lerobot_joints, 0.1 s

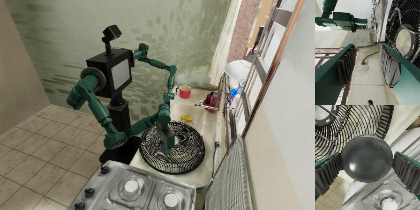R joints -42 57 80 -83 40 122 -21, 525 -377 207, 5 5 -100, 69 -73 0, 73. L joints 16 72 41 -78 76 50 -75, 442 -47 191, 38 -92 0, 1 0 -100, 35. Camera 702 -1007 962, -28 78 -56, 94 34 0
{"right_j1.pos": -42.4, "right_j2.pos": 56.9, "right_j3.pos": 80.3, "right_j4.pos": -83.2, "right_j5.pos": 40.5, "right_j6.pos": 122.5, "right_j7.pos": -20.9, "right_grip.pos": 92, "left_j1.pos": 15.6, "left_j2.pos": 72.4, "left_j3.pos": 41.1, "left_j4.pos": -77.9, "left_j5.pos": 75.9, "left_j6.pos": 50.3, "left_j7.pos": -74.5, "left_grip.pos": 44}

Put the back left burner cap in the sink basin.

{"right_j1.pos": -40.2, "right_j2.pos": 61.5, "right_j3.pos": 75.5, "right_j4.pos": -83.3, "right_j5.pos": 40.9, "right_j6.pos": 122.4, "right_j7.pos": -26.6, "right_grip.pos": 84, "left_j1.pos": 16.7, "left_j2.pos": 72.2, "left_j3.pos": 39.1, "left_j4.pos": -77.7, "left_j5.pos": 76.9, "left_j6.pos": 49.1, "left_j7.pos": -74.0, "left_grip.pos": 45}
